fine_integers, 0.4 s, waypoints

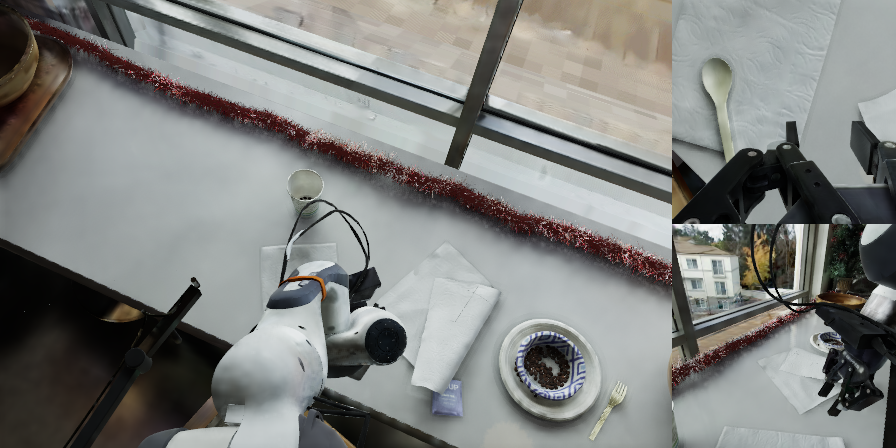R 281 155 111, 19 34 -92, 87 -50 0, 44. Camera -19 -36 1270, 36 27 -89, 63 -78 1
28079,15475,11083,-25037,-14478,-5097,4385

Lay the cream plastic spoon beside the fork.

20302,21402,4054,-23365,-16053,-5471,4378
